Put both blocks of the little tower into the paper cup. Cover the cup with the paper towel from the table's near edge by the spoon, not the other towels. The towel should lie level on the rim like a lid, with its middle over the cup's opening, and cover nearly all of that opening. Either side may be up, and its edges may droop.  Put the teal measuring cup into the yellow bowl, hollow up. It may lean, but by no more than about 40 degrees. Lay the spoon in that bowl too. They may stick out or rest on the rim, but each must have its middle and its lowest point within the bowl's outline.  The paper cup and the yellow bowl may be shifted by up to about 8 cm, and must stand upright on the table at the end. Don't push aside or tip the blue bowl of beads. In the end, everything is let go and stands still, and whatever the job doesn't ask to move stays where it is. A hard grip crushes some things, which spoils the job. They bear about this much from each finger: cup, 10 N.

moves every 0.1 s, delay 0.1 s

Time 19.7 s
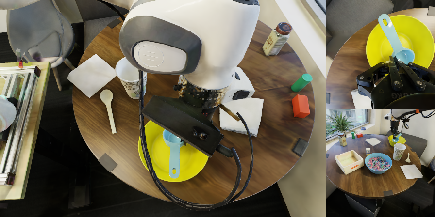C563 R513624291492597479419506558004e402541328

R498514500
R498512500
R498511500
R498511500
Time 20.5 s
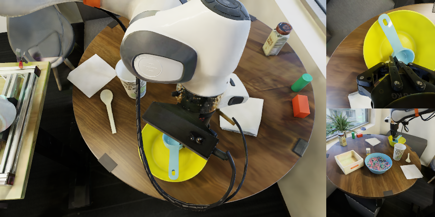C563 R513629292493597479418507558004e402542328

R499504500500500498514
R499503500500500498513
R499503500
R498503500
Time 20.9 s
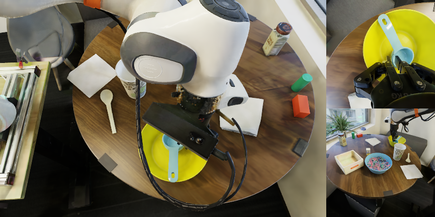C563 R514629292493597479419507558019e402542328

R497501500
R496499500
R496497501
R497496501
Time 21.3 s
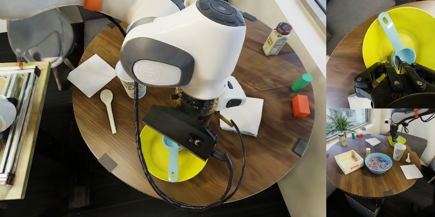C563 R514631291494598479419508558018e402541328

R498496501
R499498501
hold
hold
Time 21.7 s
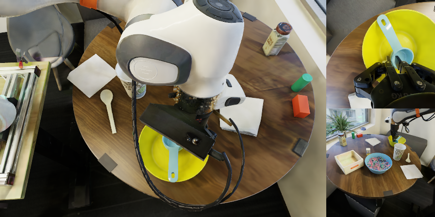C563 R513630292495598479419508558018e401540328

hold
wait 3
R502487503
R503473507
R506461522502501499506
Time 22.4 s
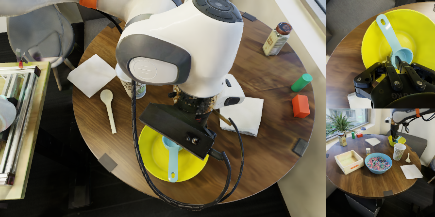C563 R513629292495598479419508557018e400540329

R507452536504502498506
R508458546506503498513
R508468551508504498509
R508478552510504499506
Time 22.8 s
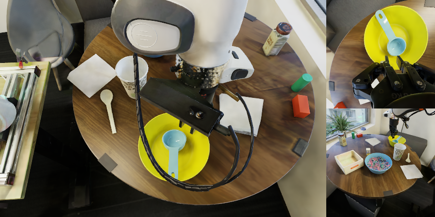C563 R515617301498598480420510558030e398538330

R506487539509504500500
R506490539509504499509
R506491541510504499509
R507491548511504499506
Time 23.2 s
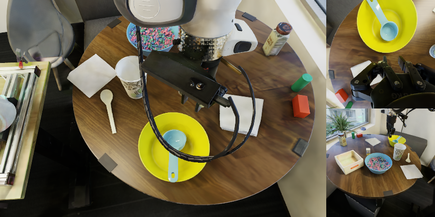C563 R518613313501599486422509562039e398537332

R506491541509503499500
R506492542509503499506
R506494545509503499507
R506494549510503498506
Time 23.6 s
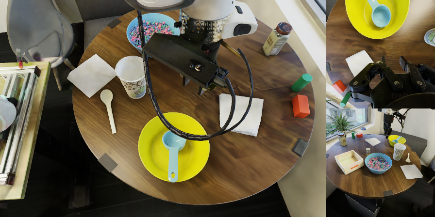C563 R519612325503600493424507564046e398537334

R506495541508503499500
R507495542508503498500
R509495544508503498500
R511495549508503497500
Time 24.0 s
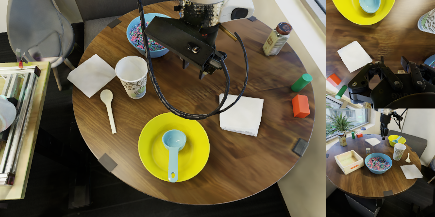C563 R520611337504600498426505567049e397537336

R510496540507502498500
R510497542507502498500
R511498541507502498500
R512498541507502498500
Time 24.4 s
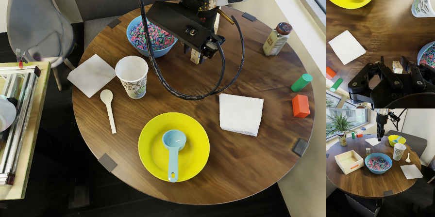C563 R521610349507600502427504568049e397537338

R512499538507502499500
R512500529506501499500
R513501524505501499500
R513501521505501499500
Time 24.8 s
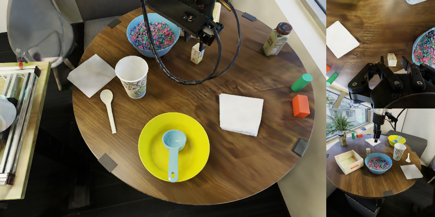C563 R522610359509599505428503569049e397537340

R512501520505501500500
R512501519505501500500
R511501518505501500500
R511501517504501500500
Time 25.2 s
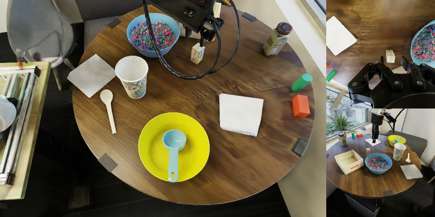C563 R523609362509599506429502570049e398538341

R511501517504501500500
R511501517504500500500
R510502514504500500500
R509502510504500500500
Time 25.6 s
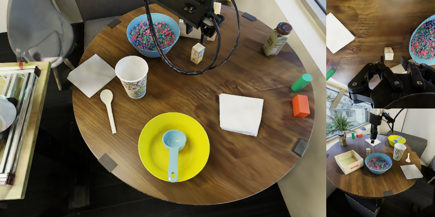C563 R524609365510599507429502570049e399538342

R509502508504500500500
R509501507504500500500
R508501506504500500500
R508501506504500500500
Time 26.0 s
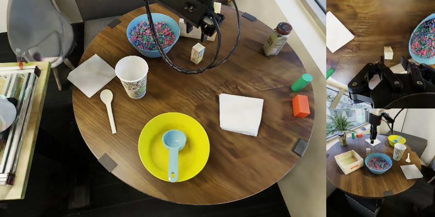C563 R524609366510599507429502570049e399539342

R508502505
R506502502
R504501499
R502500498
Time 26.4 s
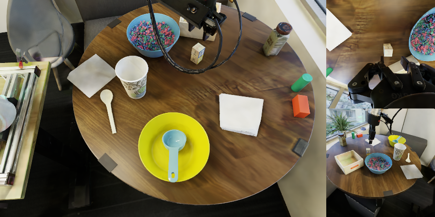C563 R526610368510599511430500571049e400540342

R500499497
R498498498
R497499499
R496499500
